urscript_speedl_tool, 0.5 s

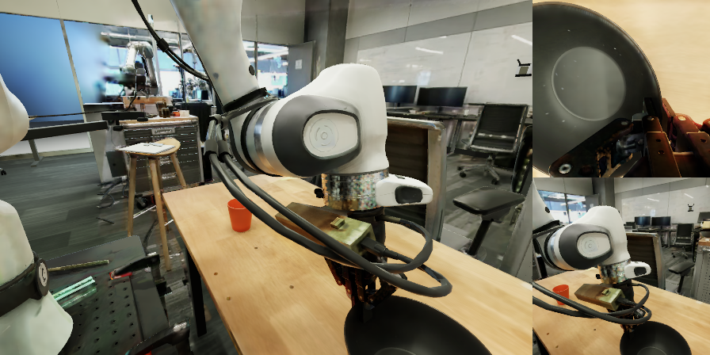R 145 313 284, 12 97 -19, -51 22 83, 5. Camera 395, 0 33 94, 100 0 0

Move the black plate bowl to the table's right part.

speedl(in_tool([-0.001, 0.000, 0.001, 0.00, 0.00, 0.00]), a=5)
rq_move(255)
